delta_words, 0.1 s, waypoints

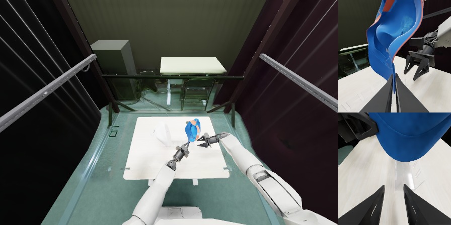R 250 839 420, -89 46 -1, -1 0 100, 39. L 151 765 383, 64 -3 77, 77 13 -63, 5. Base. Camera 913, 0 74 68, 100 0 0

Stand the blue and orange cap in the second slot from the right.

R left 1 tipaway 0 open 1 L left 2 down 6 away 1 tipaway 0 close 5 B499499500
